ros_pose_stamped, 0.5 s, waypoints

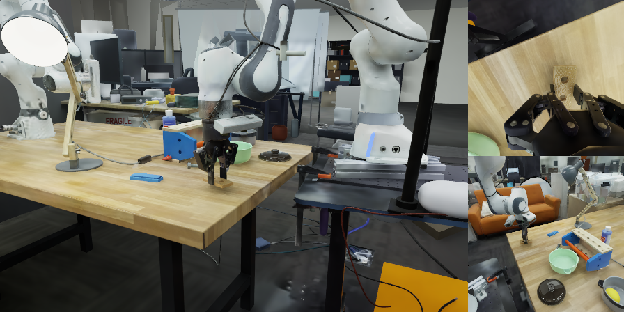R 397 318 31, -1 -1 -100, 45 89 -2, 40. Camera 17 1148 328, 36 -90 -25, -93 -37 0
pose: {position: {x: 0.3971, y: 0.3179, z: 0.0310}, orientation: {x: -0.229, y: -0.973, z: 0.008, w: 0.004}}
gripper: {position: 0.0398}

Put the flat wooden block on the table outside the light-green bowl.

pose: {position: {x: 0.4032, y: 0.3257, z: 0.0128}, orientation: {x: -0.230, y: -0.973, z: -0.001, w: 0.001}}
gripper: {position: 0.0280}
